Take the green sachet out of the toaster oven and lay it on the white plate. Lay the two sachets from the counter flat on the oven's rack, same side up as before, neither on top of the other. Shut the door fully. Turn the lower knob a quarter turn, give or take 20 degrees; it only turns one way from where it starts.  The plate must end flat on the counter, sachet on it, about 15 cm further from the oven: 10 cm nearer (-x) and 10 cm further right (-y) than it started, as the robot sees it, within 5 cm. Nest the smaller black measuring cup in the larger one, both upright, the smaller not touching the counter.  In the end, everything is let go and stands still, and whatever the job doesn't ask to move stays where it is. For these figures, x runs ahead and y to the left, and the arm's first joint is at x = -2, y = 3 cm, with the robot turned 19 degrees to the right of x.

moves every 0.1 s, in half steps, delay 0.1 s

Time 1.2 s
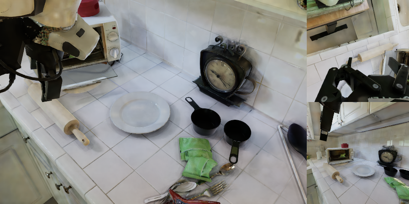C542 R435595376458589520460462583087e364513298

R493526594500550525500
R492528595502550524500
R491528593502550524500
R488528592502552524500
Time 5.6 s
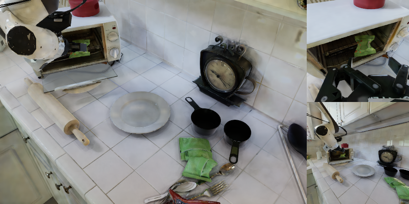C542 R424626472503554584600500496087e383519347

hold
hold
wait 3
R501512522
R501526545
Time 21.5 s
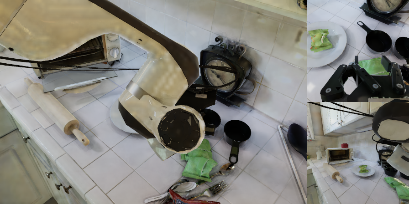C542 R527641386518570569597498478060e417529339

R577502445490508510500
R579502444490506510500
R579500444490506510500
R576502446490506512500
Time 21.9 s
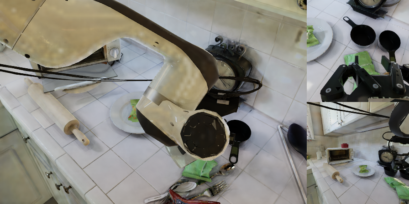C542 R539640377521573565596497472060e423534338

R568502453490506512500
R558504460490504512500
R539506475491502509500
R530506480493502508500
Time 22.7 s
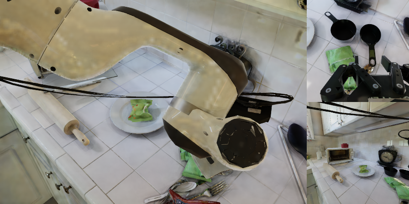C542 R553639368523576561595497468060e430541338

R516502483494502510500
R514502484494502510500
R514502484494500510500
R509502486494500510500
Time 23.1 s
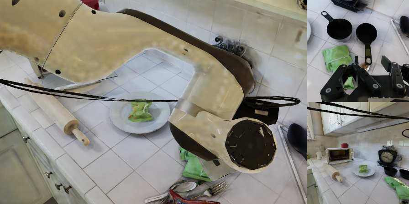C542 R556639366524576560594497467060e431542337

R504504491494500510500
R501504493496500509500
R498504496496498509500
R495504496496498509500
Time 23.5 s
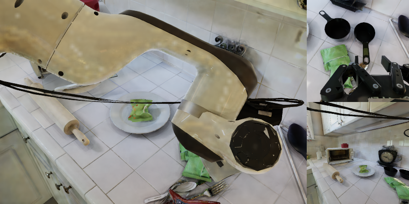C542 R557639365524576560594497466060e432543337

R495504496496498509500
R498502496497500506500
hold
hold
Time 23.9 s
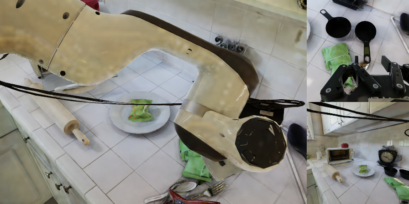C542 R557639364521578559594500467060e433544337

hold
hold
hold
hold
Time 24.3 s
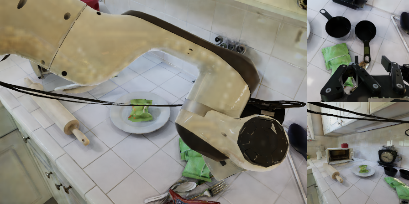C542 R557640364520578559594500467060e433545337

R508518514500500500494
R515536528500500500494
R520550542500500500495
R525560550
R523546540
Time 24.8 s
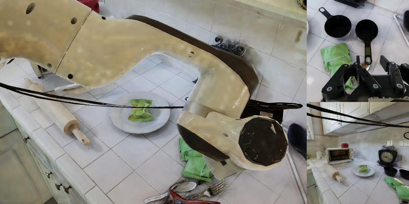C542 R557644367519579558595501468054e435547338

R528540535
R529530530502506495500
R529526530503506494500
R526520527503506494500
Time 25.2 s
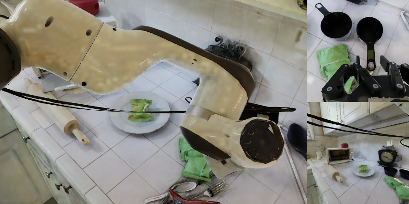C542 R558650371517580558595502469054e437552340

R524518524503506494500
R523516522503506494500
R522514520503506494500
R520514521504506495500
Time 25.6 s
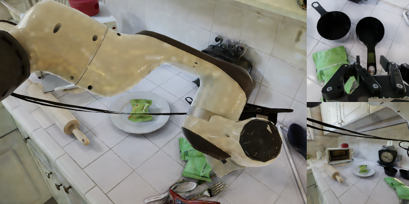C542 R560653374517580557595502469054e439555341

R520514521504506495500
R519516519506506494500
R520512516505506493500
R518506513505506493500
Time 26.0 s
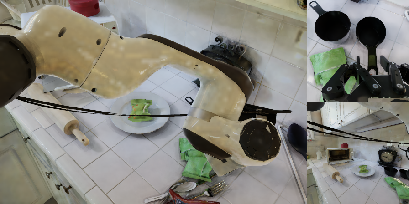C542 R560656376517580557595502469054e439557342

R516502509503506494500
R515498508503506494500
R515496508503506494500
R514498506503506494500
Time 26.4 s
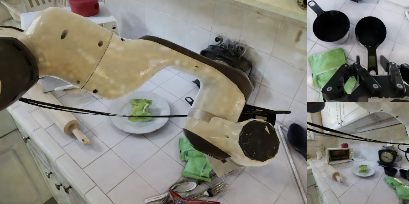C542 R561656376517580557595502469054e440558342

R510500506504504495500
R506500503
hold
hold
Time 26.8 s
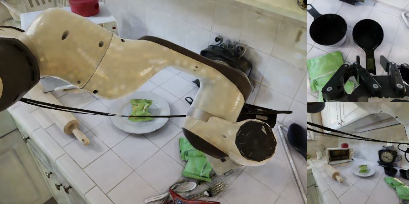C542 R562656377520579558594501466054e440558342

hold
hold
hold
hold
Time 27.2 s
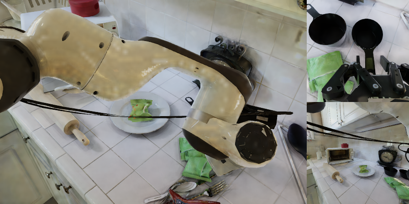C542 R563656377520579558594501466054e440558342

hold
hold
hold
hold
R498500501500500500460
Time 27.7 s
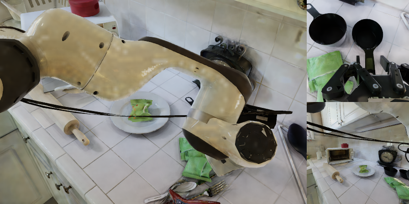C542 R563656377520578558594500467054e440558342

R498500501500500500460
R498500501500500500460
R498500501500500500460
R498500501500500500468
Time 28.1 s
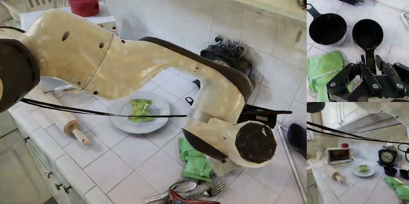C542 R563656377520578559594500467031e440558342

R498500501500500500470
R498500501500500500470
R497500499500500500470
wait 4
R497476499
R497450499
R497432499
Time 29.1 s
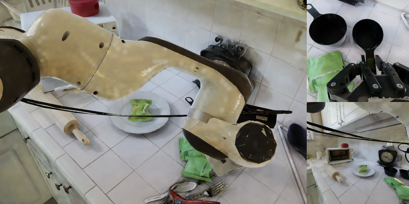C542 R563656377521578559594500467030e440558342

R495422498
R486432499497492504490
R476444502497488506490
R466460504496480509490
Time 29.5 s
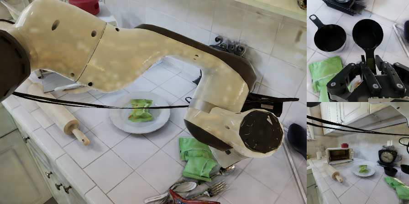C542 R564646378522576560595497468030e438555341

R464470508495472507490
R460478514495462507490
R461482516494454506490
R463488515494452506490
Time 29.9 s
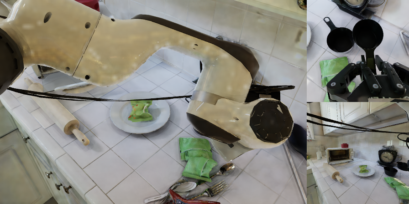C542 R560641381513577563598499481030e438553340

R467496515495450503490
R480506509495464503490
R483514507495466503490
R485516506493468504490
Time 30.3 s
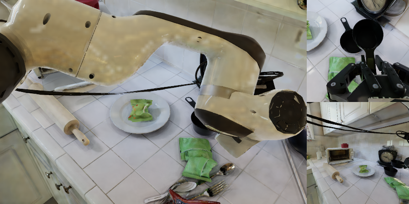C542 R555638384501576564600499500030e439554339

R483514507493468504490
R489512501492476502490
R490512498492478502490
R487512498493476504490
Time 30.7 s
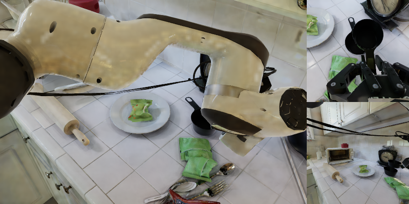C542 R553639387493576564599498514030e441558338

R484510500493474504490
R486510499491474505490
R491512496491480505490
R496512493491486505490
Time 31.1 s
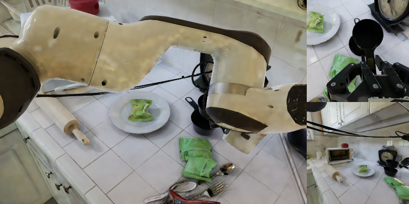C542 R551639388487576563597498523030e443560337

R499514489492492502490
R498514488492494502490
R495512487491496505490
R495512487491496505490
